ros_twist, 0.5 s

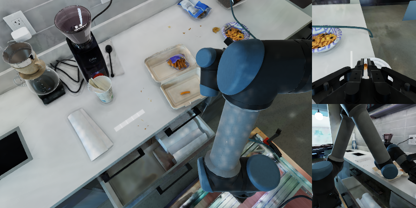R 389 -376 62, -14 -82 -55, -98 17 -1, 7. Camera 159 336 841, 34 -29 -90, -64 -77 0

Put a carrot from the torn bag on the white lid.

twist: {linear: {x: 0.004, y: 0.014, z: -0.015}, angular: {x: -0.01, y: 0.01, z: 0.00}}
gripper: {position: 0.000}
